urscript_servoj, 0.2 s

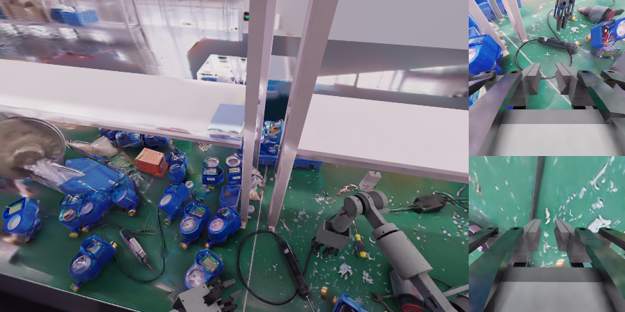R joints 109 -83 -87 -74 14 91 34, 468 -356 43, 1 0 -100, -36 -93 0, 22. L joints 100 99 -31 -91 38 41 -36, 306 -7 168, 46 -61 -65, -80 -60 0, 24. Torso joints 88. Base. Camera 106 -2 954, 71 -1 -71, 0 -100 1
servoj([1.8982, -1.4467, -1.5193, -1.2851, 0.2408, 1.5805, 0.5987]) # right
rq_move(181) # right
servoj([1.7481, 1.7236, -0.5342, -1.5959, 0.6609, 0.7159, -0.6276]) # left
rq_move(173) # left
set_torso([0.088])
set_base([0.000, 0.000, 0.0000])

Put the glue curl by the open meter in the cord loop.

servoj([1.8981, -1.4467, -1.5193, -1.2767, 0.2408, 1.5766, 0.5981]) # right
rq_move(175) # left
set_base([0.000, 0.000, -0.0004])
